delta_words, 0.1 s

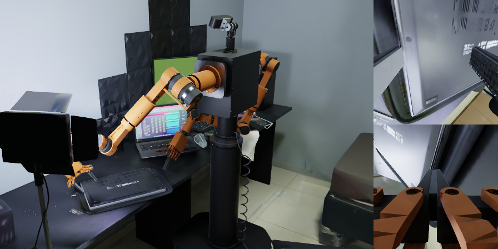R -108 828 1632, -47 71 -53, 46 71 53, 0. L -458 844 1465, 49 84 23, 76 -54 36, 73. Camera 897, 0 34 94, 100 0 0

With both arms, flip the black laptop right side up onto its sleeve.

R left 15 down 23 near 8 tipaway 0 L left 7 down 6 near 7 tipaway 0
